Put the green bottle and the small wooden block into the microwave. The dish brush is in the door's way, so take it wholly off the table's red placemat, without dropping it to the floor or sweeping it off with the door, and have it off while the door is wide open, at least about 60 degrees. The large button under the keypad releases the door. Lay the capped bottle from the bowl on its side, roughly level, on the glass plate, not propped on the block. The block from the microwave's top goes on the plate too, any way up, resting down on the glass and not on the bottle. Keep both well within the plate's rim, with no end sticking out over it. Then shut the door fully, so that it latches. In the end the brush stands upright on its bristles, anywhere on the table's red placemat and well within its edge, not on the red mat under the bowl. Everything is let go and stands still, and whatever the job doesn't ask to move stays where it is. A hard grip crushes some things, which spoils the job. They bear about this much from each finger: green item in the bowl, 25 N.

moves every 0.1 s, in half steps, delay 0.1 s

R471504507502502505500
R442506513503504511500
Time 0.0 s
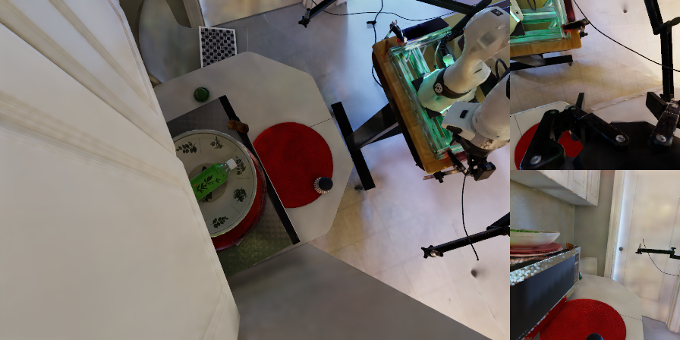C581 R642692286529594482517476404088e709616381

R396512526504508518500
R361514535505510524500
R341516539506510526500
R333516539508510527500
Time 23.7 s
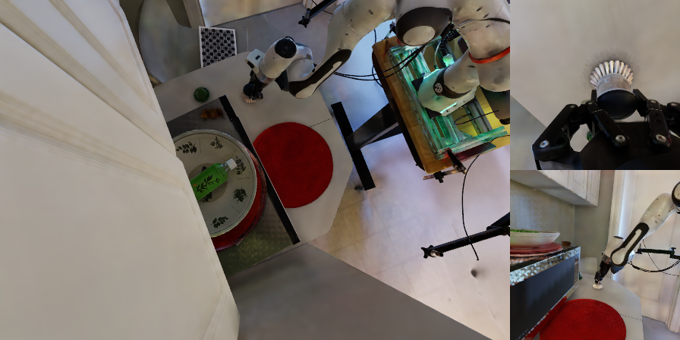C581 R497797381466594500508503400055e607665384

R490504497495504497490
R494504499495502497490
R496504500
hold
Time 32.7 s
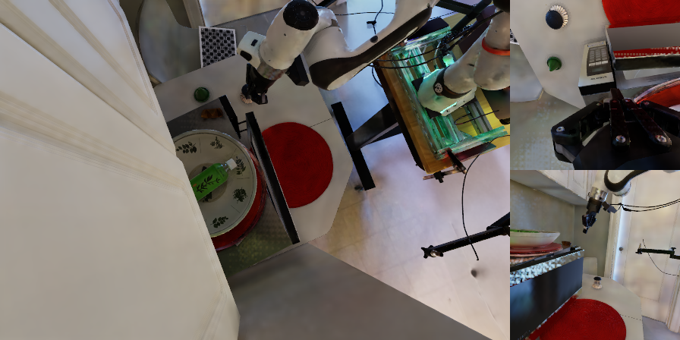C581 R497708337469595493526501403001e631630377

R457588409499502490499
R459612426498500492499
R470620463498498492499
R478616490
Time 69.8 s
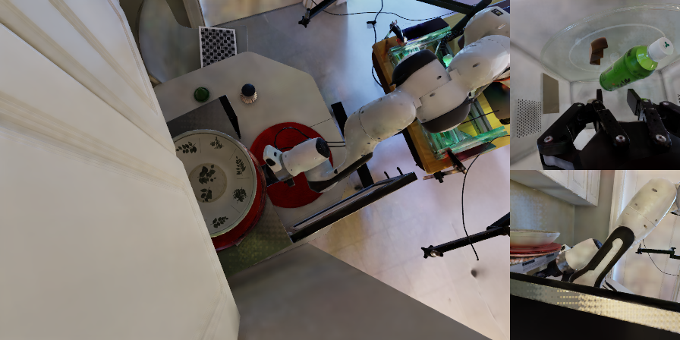C581 R489762272424557469534493406040e616671328

R714476531537474454488
R697452512530474462492
R673422494525474473487
R650402486522476478493
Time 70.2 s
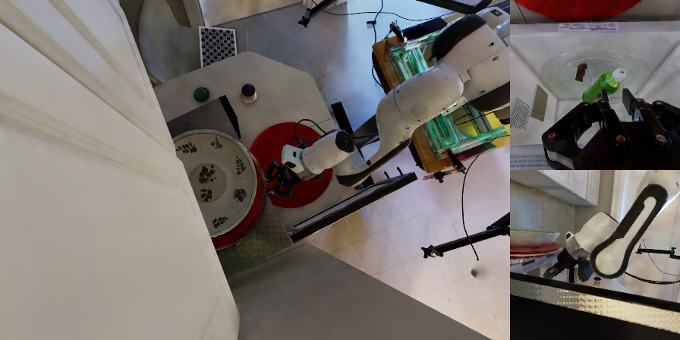C581 R515756271441574469546500411027e628645332

R638396483521476480487
R630394481520476481492
R624396480519476483487
R619396480519478483493
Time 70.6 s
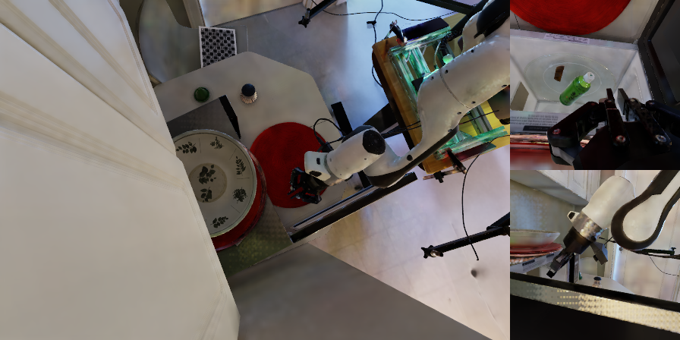C581 R536741264452582468558503419012e642629338

R620406474517478486491
R619414464514478487500
R620432453510480490495
R620444446507482492500
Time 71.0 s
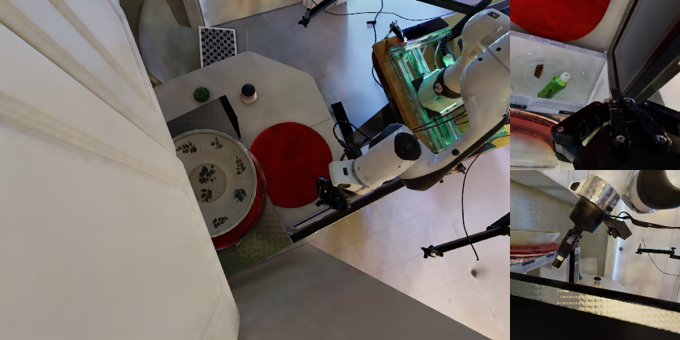C581 R555727256463587468569503428002e655619345

R617456439505484496500
R615464434503486495500
R612468432501488494500
R610470431501490494500
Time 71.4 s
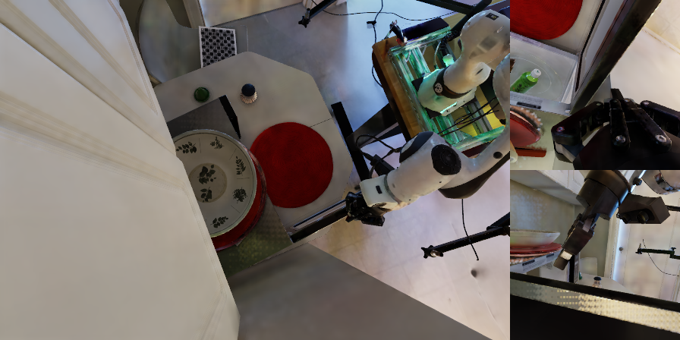C581 R576721244470588464578502438001e663616348

R590508459504494493500
R572544486508500491500
R538582519509504491500
R511602538509508491500
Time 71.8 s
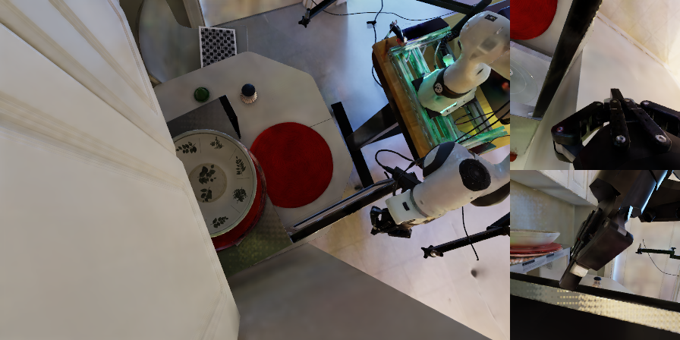C581 R594723237476590464584501445001e667615347

R492598539508510493500
R482590531506510494500
R472556517504510497500
R469526503500510500500
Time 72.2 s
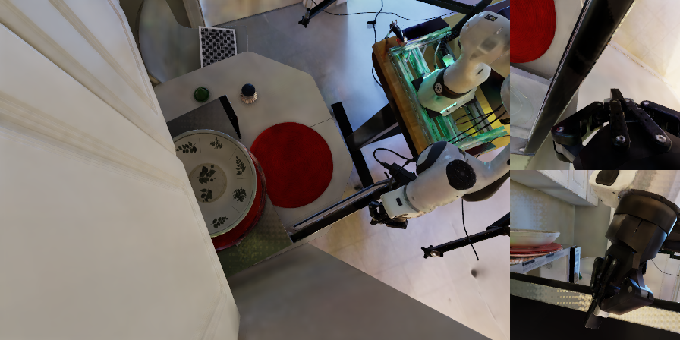C581 R599738244480593469584500445001e665616345

R466506495499510502500
R467496493498508503500
R467494493498508503500
R467494493496510503500
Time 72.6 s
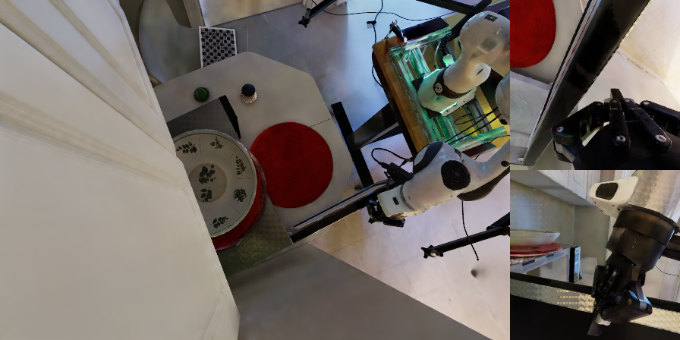C581 R598741245480593470583500445001e664617344

R472496493497508501500
R480498491497506501500
R487502490
R493502492
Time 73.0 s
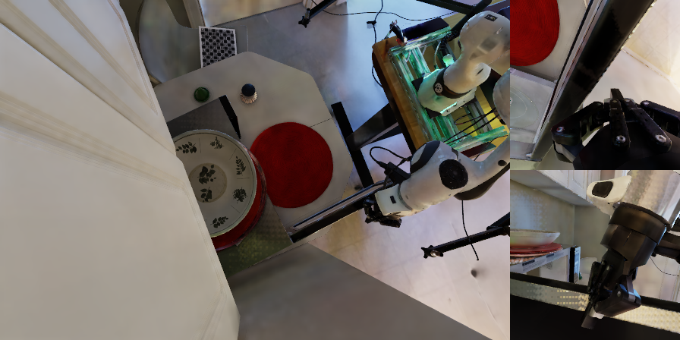C581 R595740244478593470582500442001e663617344

R497502496
hold
hold
hold
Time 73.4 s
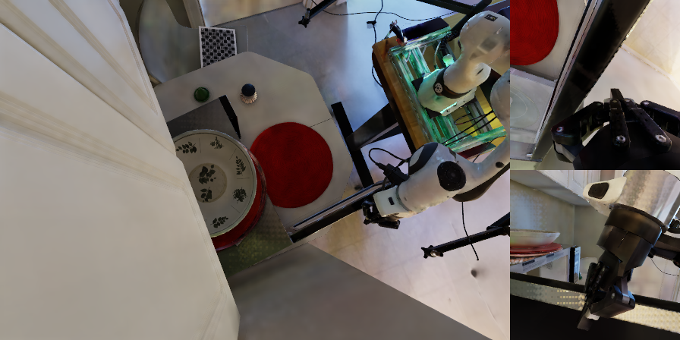C581 R594740244478593469581500442001e662618343

hold
R493498521500504500500
R481498542501508498500
R474500563503512499500
R471500580503514499500
R467498603500518500500
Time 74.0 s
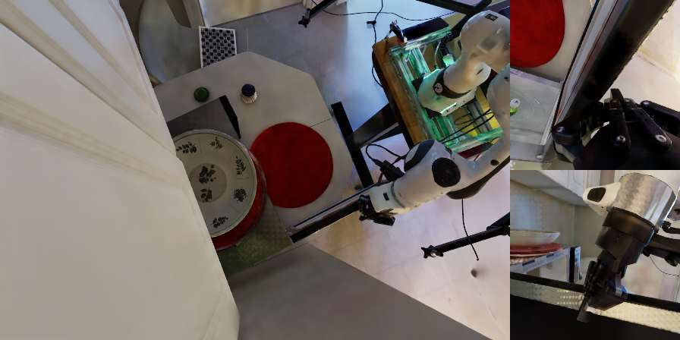C581 R590741248477593471579500439001e661617344

R463498624500522500500
R453500641500526500500
R451500649500528500500
R450502646498528499500
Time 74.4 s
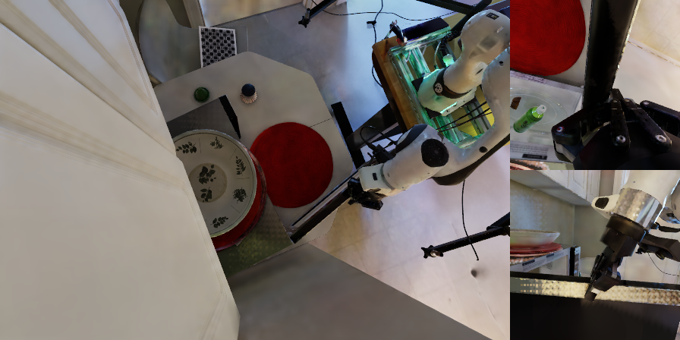C581 R581741262473592473572501431000e662616348

R448502641497528501500
R442498632496528503500
R437494625496528503500
R429492618495526504500
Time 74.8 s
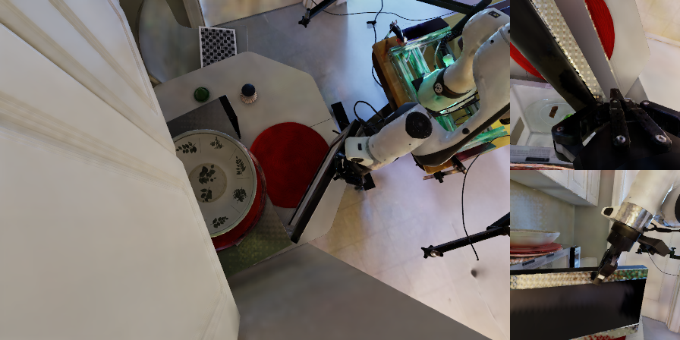C581 R570742282468592477560501420000e662615353

R422492610494526506500
R416494604494524506500
R410498599496524507500
R401502594495522509500
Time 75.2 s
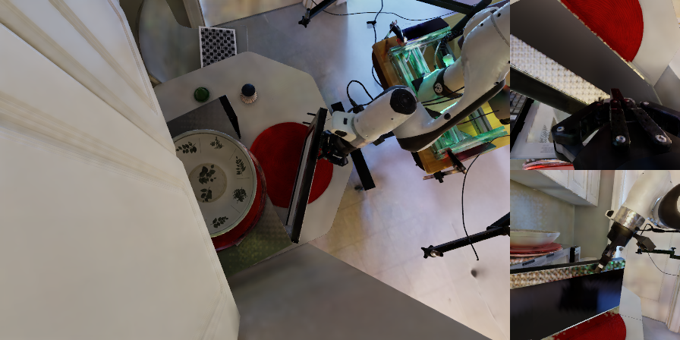C581 R556740299462590480547500412000e659615356

R392504586497520510500
R385506582497520510500
R378506578497518510500
R376506575496516511500
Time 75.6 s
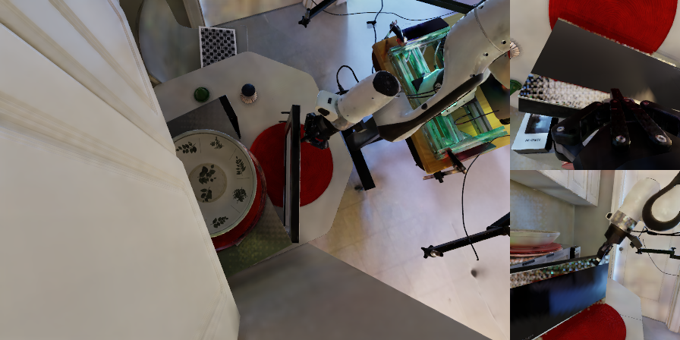C581 R541740313455588483535500406000e654617356

R373506571498516512500
R370510560498508512500
R366512551496500511500
R364514538496490511500
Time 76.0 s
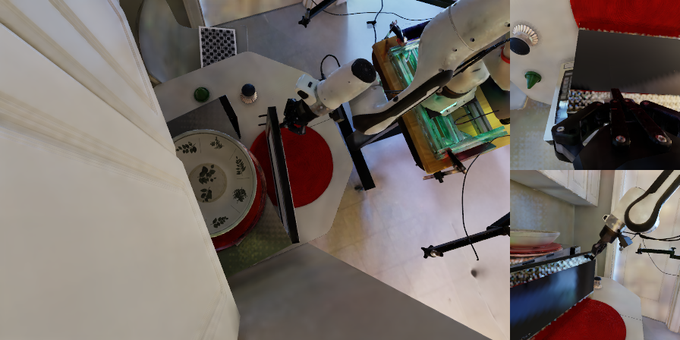C581 R523740325449585486527500404000e644622357

R363514531496482511500
R386514514497484510500
R410512497497488505500
R437510481498492503500
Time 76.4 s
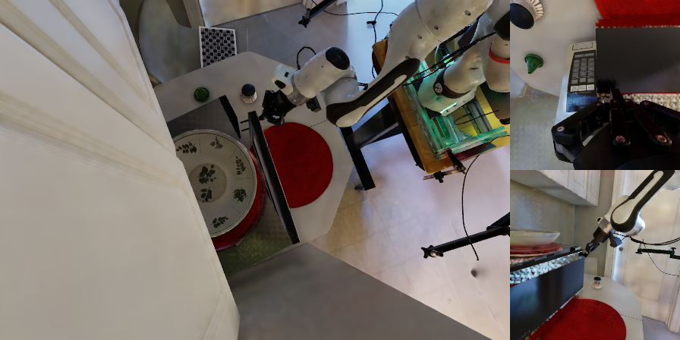C581 R506741332445582482531501405000e632628364

R457508471498492499500
R468506471499492497500
R472504473502494497500
R473504475502494497500
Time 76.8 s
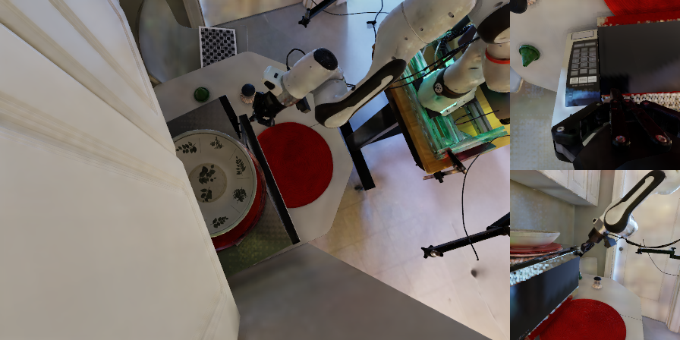C581 R499742330444581481532500405000e627633364

R467502472503494499500
R461502471
R458502469
R454502467
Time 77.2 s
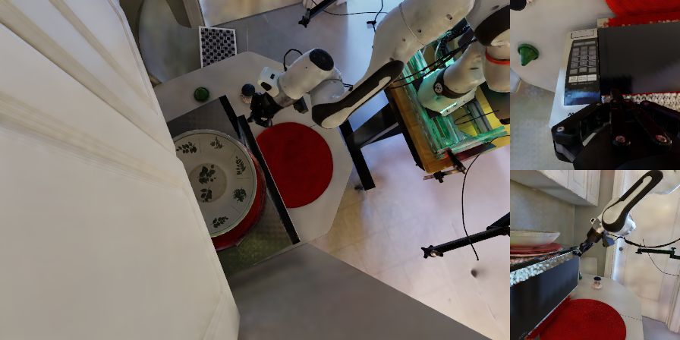C581 R497742330445581481533500406000e626634363

R451504465
R459504468
R466504471
R474504476
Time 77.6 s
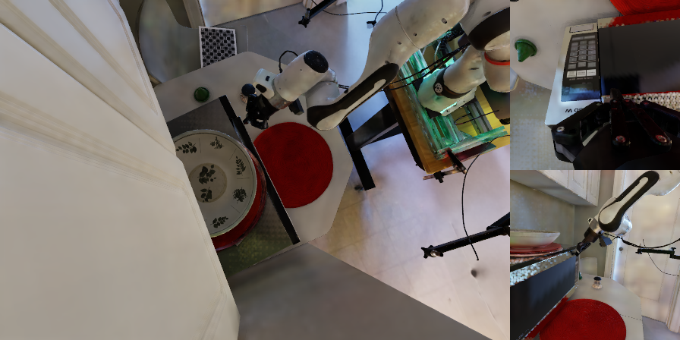C581 R493742328445581481533500406000e625635362

R482504479
R486502481
R486502481
R486502481
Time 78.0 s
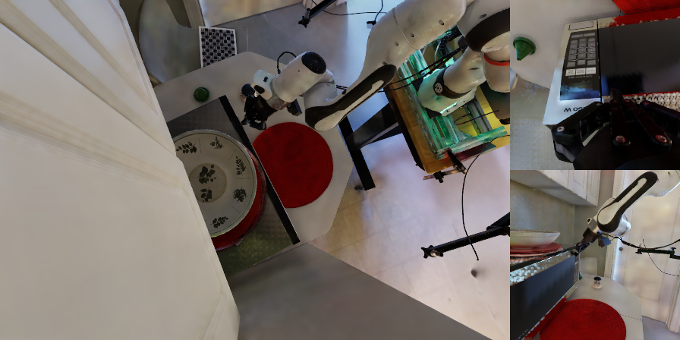C581 R492742328445581480533500406000e624636362

R486500481
R486500481
R486502481
R486500481
R486500481
R486500481
R486500481
R501500487
R515500494
R529500505
R544500516
R562500544
R581500568501498498500
R578518601503504490521
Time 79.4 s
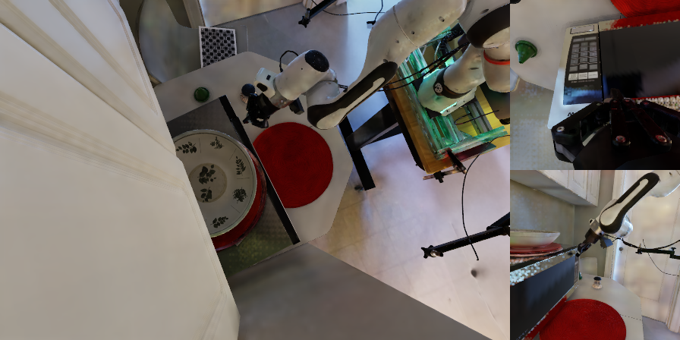C581 R495743331444581480533499405000e624635365

R570534620505510482521
R551550625508516477540
R536562619508520473531
R525568615506522469540
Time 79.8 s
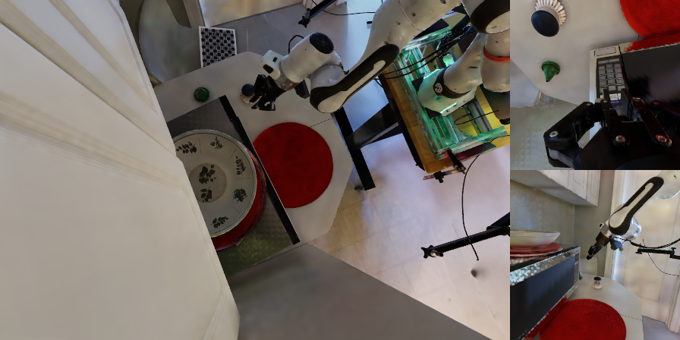C581 R501749350448584486526500403027e626633371

R514570609505524471534
R502580599504524472540
R493592595503522474532
R488608578502516480528
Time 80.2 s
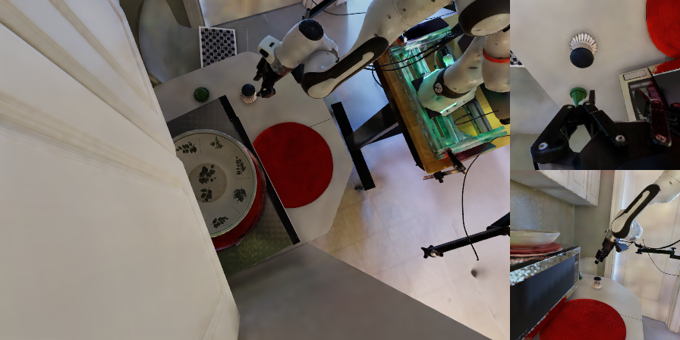C581 R504759369459591495513500401064e624636372

R484618565502512485519
R484610544501506489510
R484596528499502493500
R483560514
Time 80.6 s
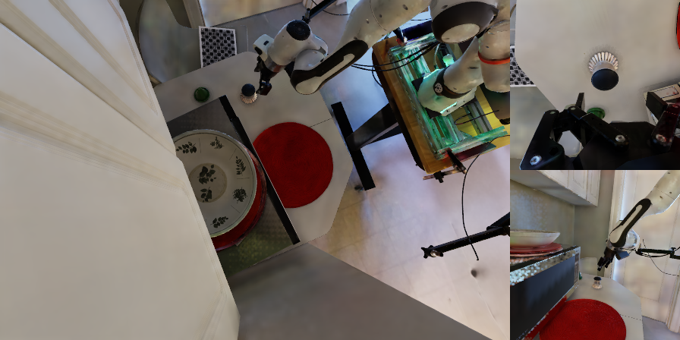C581 R503775380466594498507501400088e616645374

R485528503
R489508496
R492498493
R495498493
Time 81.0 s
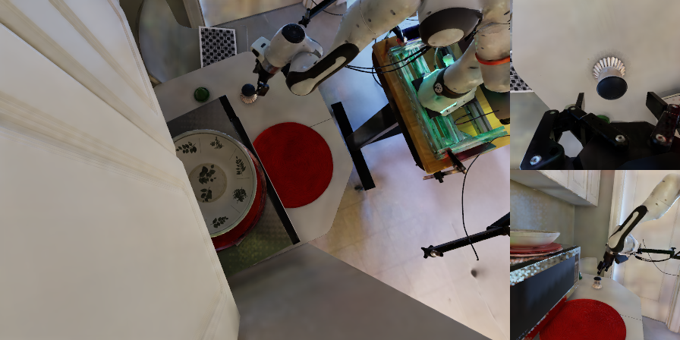C581 R502781382467594499506500400088e613650375

R498500492
R501502494
R502502497
hold
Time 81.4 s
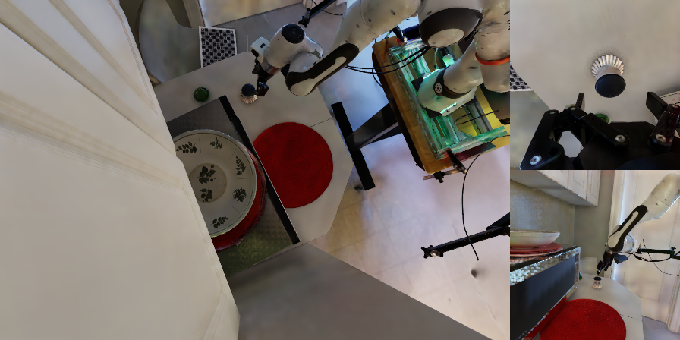C581 R501780381466594498506500400088e613650374

hold
hold
hold
hold
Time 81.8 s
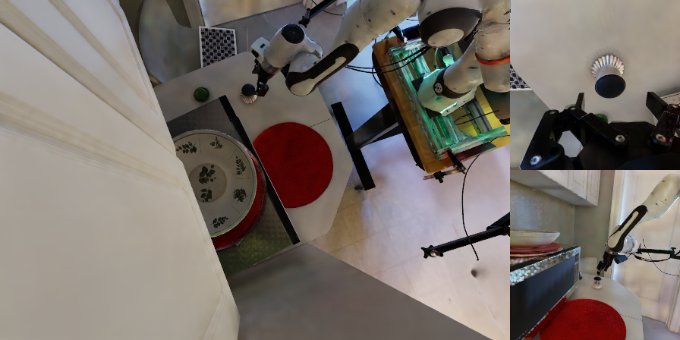C581 R501781382466594498507501400088e613651375

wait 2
R495516497
R489532499
R482548499
R478558499
R472562500
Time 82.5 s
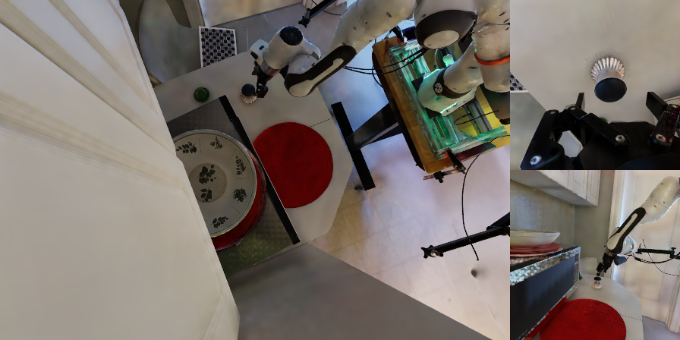C581 R501784381467594498507500400088e611653375

R469562501
R468558500
R468554500
R472538500
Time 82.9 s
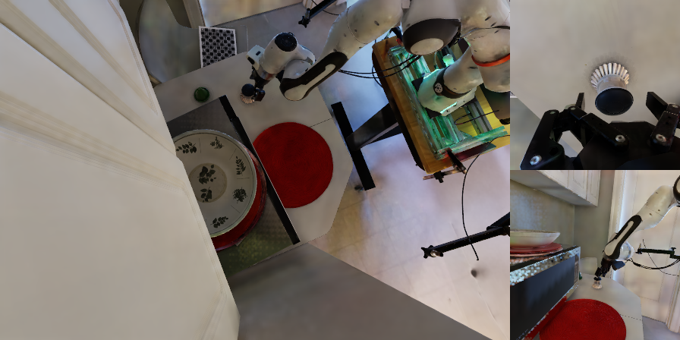C581 R498793381468595497507500400088e608661375

R479522500
R484508500
R488500500
R491496500501502503460
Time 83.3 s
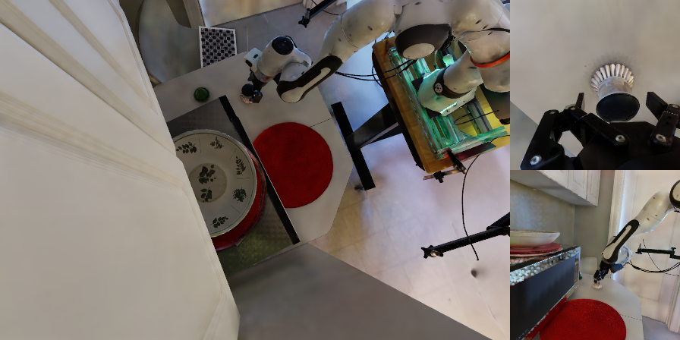C581 R496797381468595497507500400088e606666375

R494498499501502503460
R497500498501502503460
R498502499501502503467
R499502497501502503477
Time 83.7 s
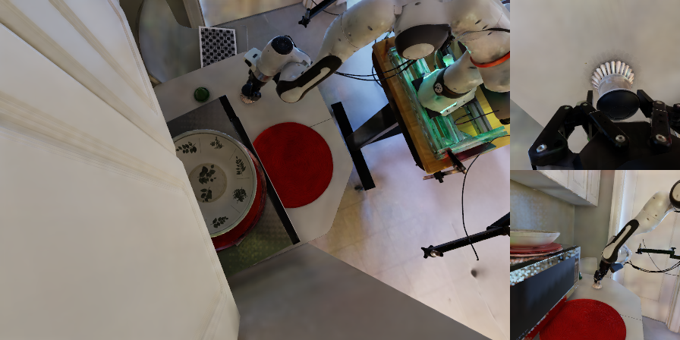C581 R495797381467594497507500400061e606666375

R501502498502502501487
R501502498500502500488
R503502499500502500488
R503502499500502500488
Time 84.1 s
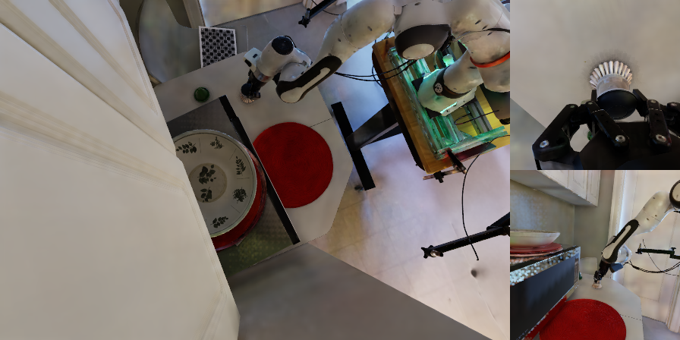C581 R495797381466594497507500400055e606666375

R503502499
R504502500
R504502500
R504502500
R504486500
R504470500
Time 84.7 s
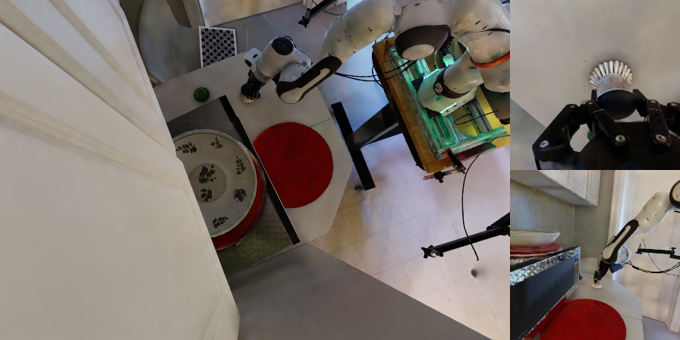C581 R495797381466594498506500400055e606666375

R504456500
R506444501
R506446501
R510454503
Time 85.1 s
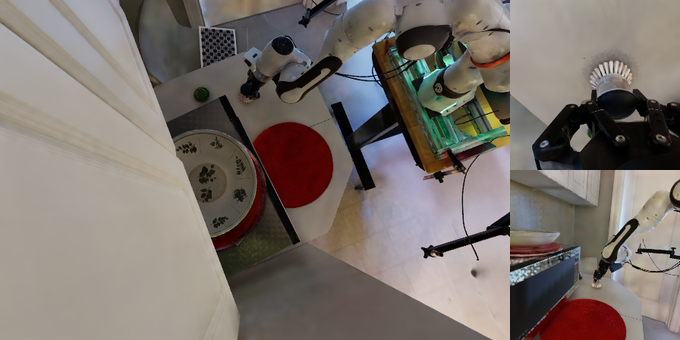C581 R494795381465594498506500400055e606665374

R512466502
R514474503
R512476502
R512476502
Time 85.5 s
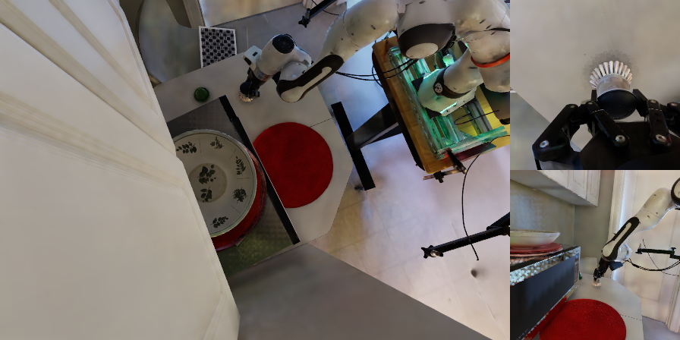C581 R494793381465594498506500400055e607663374

R511476501
R509482500
R507490499
hold
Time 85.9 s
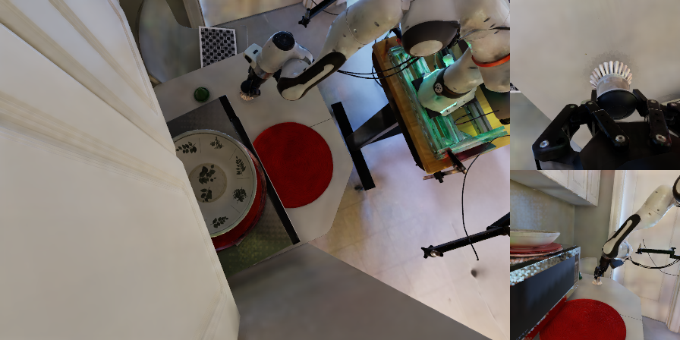C581 R495789381466594498506500400055e608661374

R500504500
R497506501
R496504500
R495504502
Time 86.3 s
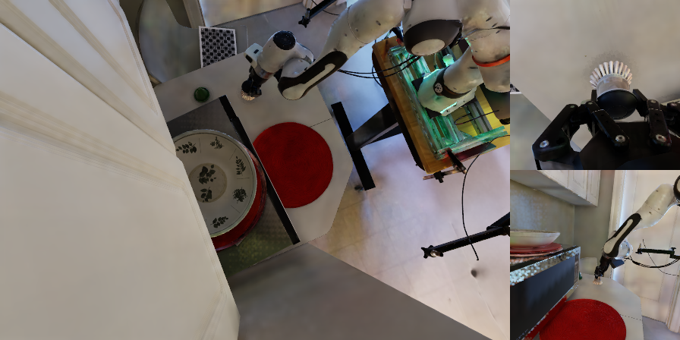C581 R496789381467594498506500400055e608659374

R495504502
R495504502
R495504502
R495504502
R495504502
R507492479
R521480459502498501490
R544474422502494501490
R568468391502490501490
R587470374502486501490
R598474370502482501490
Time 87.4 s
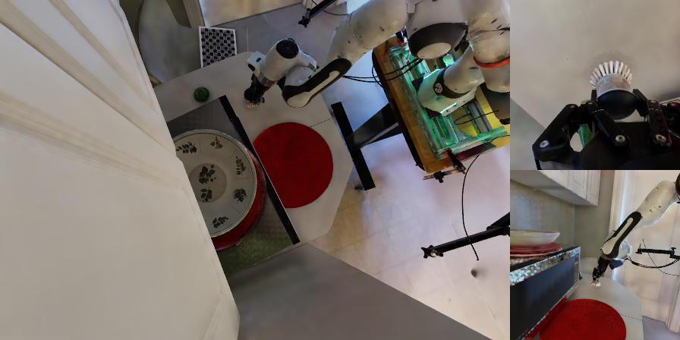C581 R500789370467594496509499400055e610656370

R605478371502480501490
R606480376502480501490
R605482378501480503490
R603480379501480503490
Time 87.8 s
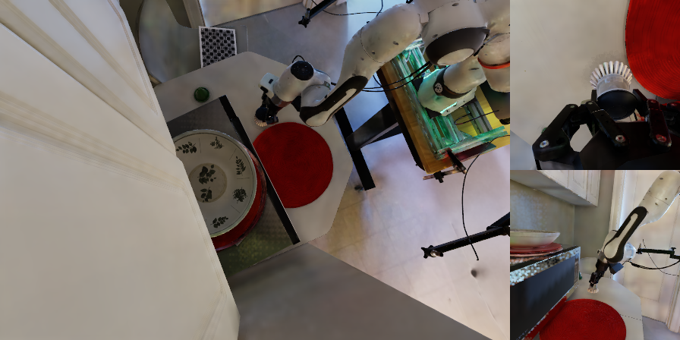C581 R512788349468595493519499402055e614650362

R601480378501480503490
R598480378503480504490
R584496396503484504490
R570510416503488504490
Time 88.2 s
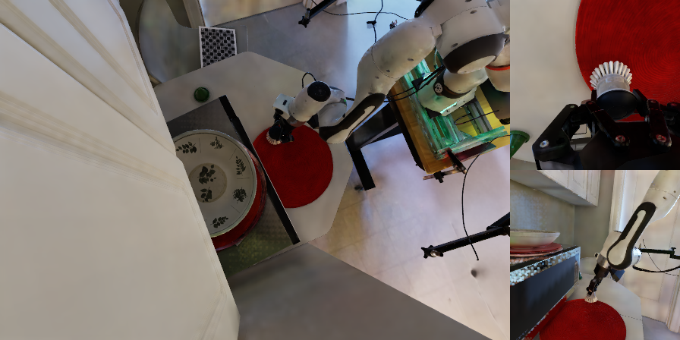C581 R526789329469595490529499404055e617646354

R548524451503494504490
R529532477
R512534495
R501534503
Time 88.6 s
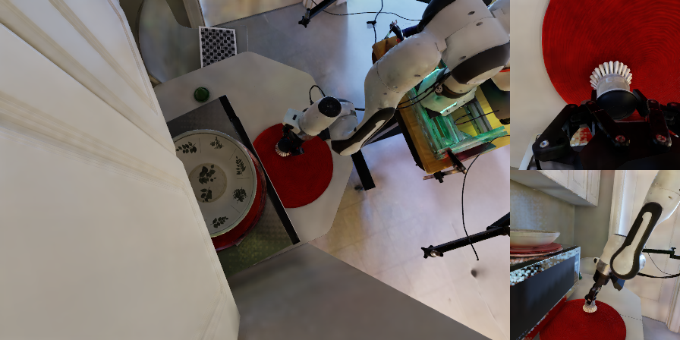C581 R534793320470595489533499405055e619646348

R496522503
R492510498
R489500496
R491500495
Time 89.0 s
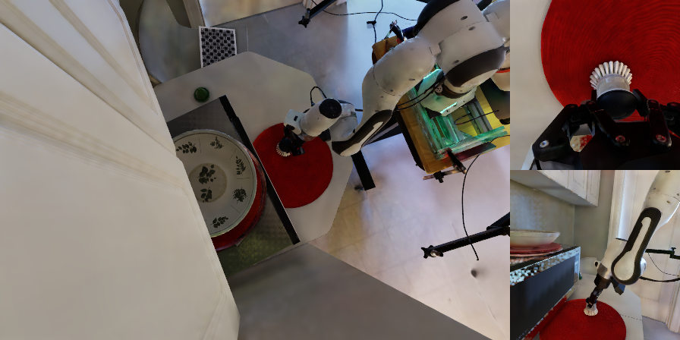C581 R535796320470595489532500405055e618648348

R491500495
R491500495
R491500495
R493500496
R497500498
